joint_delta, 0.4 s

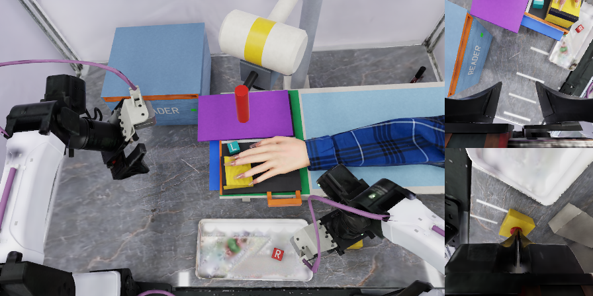R joints 36 76 45 -57 -10 -84, 166 -187 55, -7 16 -98, 86 51 2, 0. L joints 7 82 81 -73 37 67, 288 263 207, 27 -57 -77, -90 -43 0, 79. Camera -4 4 835, 43 11 -89, 6 -99 -10

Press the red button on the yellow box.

R503499519458502509500 L500500500500500500501
